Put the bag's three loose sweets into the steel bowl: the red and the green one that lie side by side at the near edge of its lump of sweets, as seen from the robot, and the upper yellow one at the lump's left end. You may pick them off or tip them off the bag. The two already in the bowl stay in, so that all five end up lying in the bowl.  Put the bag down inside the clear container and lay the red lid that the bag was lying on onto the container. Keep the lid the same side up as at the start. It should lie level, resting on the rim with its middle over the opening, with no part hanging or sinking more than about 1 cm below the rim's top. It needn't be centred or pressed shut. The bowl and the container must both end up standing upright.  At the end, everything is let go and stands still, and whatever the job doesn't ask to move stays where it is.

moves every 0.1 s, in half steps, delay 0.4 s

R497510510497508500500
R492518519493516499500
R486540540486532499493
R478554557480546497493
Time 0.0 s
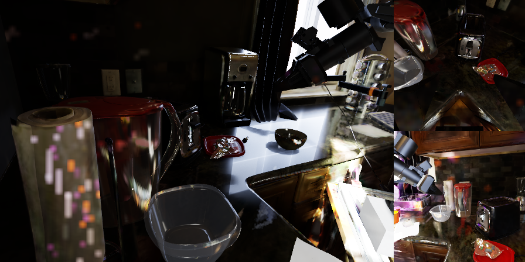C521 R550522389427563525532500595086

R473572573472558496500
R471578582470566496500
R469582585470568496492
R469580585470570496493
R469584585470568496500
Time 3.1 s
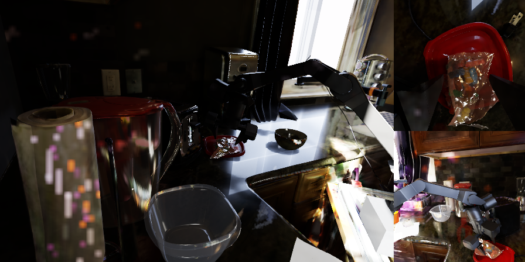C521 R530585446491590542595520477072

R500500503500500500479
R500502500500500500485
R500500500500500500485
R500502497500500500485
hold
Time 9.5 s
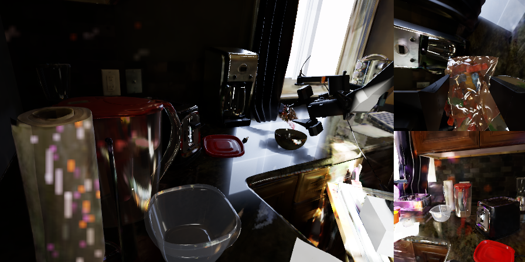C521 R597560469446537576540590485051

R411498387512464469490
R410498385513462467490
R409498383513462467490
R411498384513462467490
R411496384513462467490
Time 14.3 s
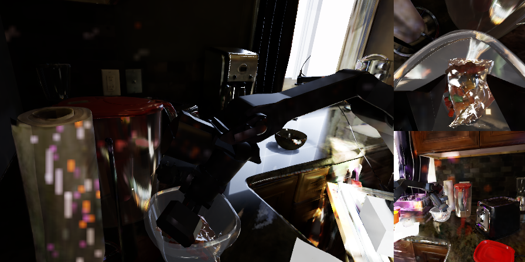C521 R494581337455588516533500594063

R548442546498528499489
R566466575498548496484
R579484593497560495491
R584498607497564495494
R581502610497562495500
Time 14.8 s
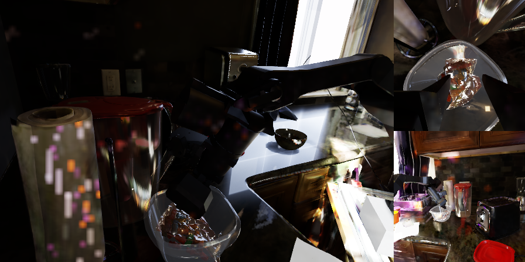C521 R500567341457588521543500590043

R570508611498552496500
R560512614498544496500
R549516615500530497500
R544518616498524499500
R539520615500522500500
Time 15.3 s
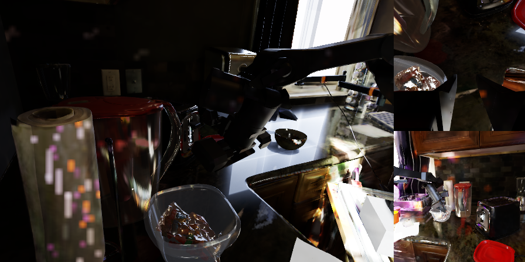C521 R520565367476590537582498557032

R536520615498522499500
R538520617498522499500
R539518615498522499500
R541522616500520497500
R539520615501520498500
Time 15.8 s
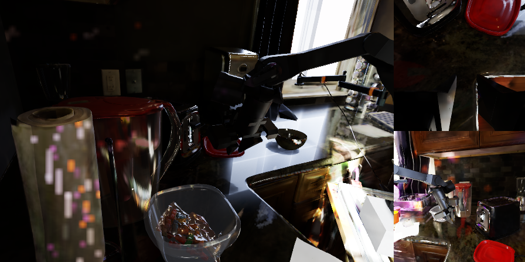C521 R531570397487590541593497537032

R536520615501522498500
R538518617498522499500
R535516604498518499500
R533514594498516499500
R522510563501512498500
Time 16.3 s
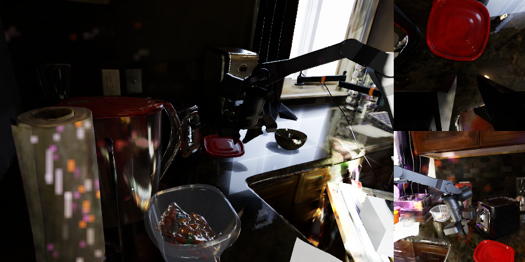C521 R540575426496591542598496519032

R512506543500508500500
R506504518
R501500506
hold
hold
